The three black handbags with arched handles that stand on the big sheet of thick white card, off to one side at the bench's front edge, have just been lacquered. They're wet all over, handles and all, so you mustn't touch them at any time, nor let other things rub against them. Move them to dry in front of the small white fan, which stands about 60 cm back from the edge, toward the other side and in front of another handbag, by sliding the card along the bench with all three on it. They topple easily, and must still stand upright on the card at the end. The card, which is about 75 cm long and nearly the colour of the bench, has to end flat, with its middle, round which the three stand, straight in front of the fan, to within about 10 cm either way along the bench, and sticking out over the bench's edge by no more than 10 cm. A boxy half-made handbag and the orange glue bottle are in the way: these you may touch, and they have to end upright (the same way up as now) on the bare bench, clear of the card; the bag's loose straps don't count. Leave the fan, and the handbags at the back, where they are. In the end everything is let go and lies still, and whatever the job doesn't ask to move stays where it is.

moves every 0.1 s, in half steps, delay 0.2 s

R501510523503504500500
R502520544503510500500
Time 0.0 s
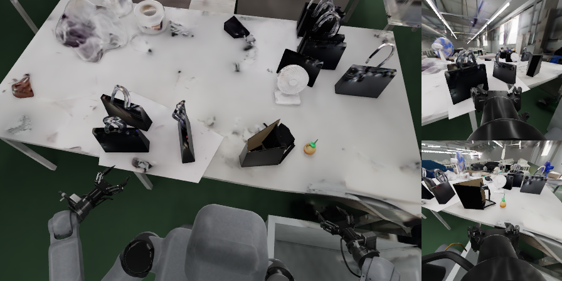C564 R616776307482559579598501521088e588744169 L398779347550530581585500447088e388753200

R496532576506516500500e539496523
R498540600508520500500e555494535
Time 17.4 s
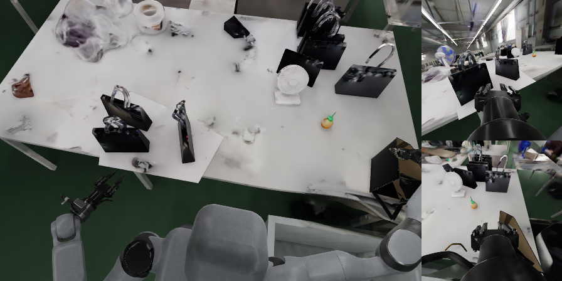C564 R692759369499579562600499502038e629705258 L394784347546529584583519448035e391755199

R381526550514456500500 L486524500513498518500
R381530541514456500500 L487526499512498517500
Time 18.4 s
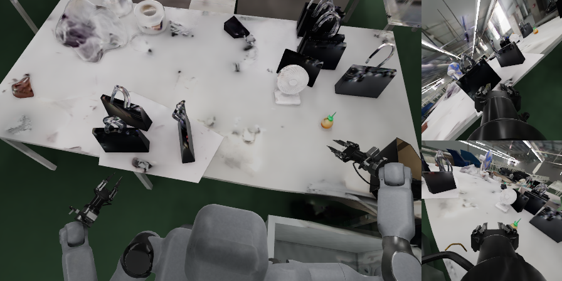C564 R627774379458555572572471563038e632718240 L386795348535522591568560459035e400766198

R366544438528478491500 L487524502510498518500
R367544440528478491500 L489522503512500520500
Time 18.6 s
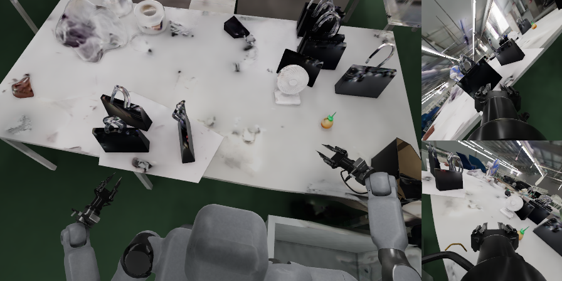C564 R615778373455548575565461565038e632721231 L385797348533521592564567462035e402769199

R366544438528478491500 L487520505513498518500
R368544438528480491500 L489522503512498517500
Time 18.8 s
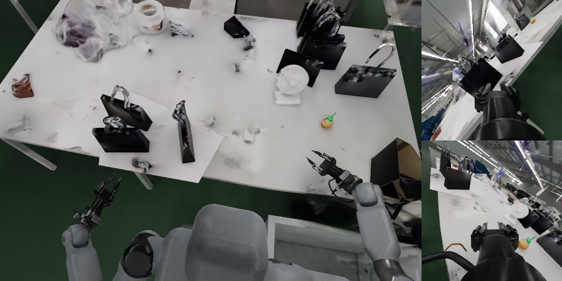C564 R603782368451542577558450564038e631723225 L384799348532519593558573465035e404772199

R370544440529480489500 L489522503512498517500
R370544440529480489500e502486507 L489522506513498518500
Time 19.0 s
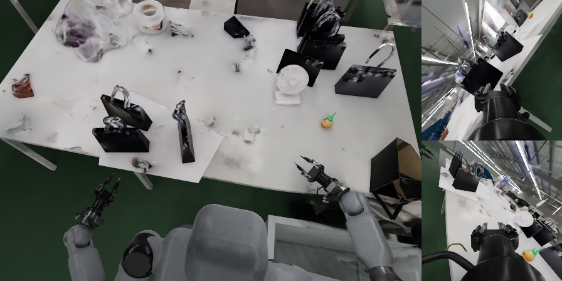C564 R593786364449537577553443563038e630724222 L383801348530518594554578468035e406774200

R371546441529482487500e505486524 L489522506513498518500e506514508
R368550441531482485500 L489520506512498517500e497504506
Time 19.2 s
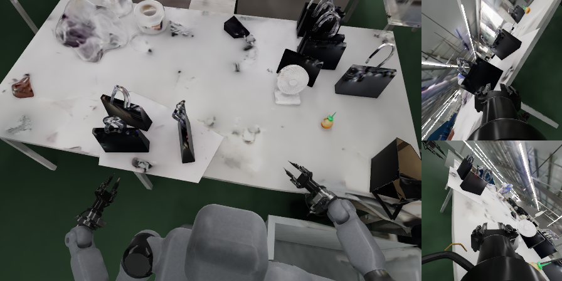C564 R581790358445530578546433558038e630723221 L381803349529516594548583471035e409777202

R367548442531484485500 L493526504509500520500
R373550445531486482500 L492522506510498518500
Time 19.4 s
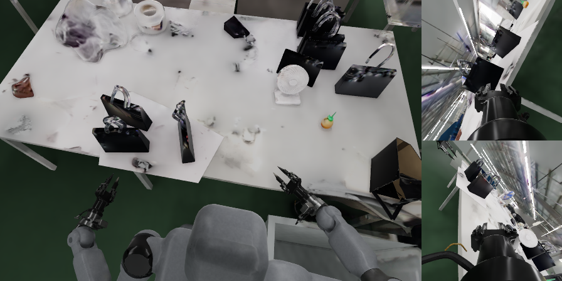C564 R566795352442523578535421550038e631723226 L379805349526513596541588477035e410780203

R371548447531486482500 L492520509512498517500e465474497
R373550448531486482500 L496526504509500520500e463474498
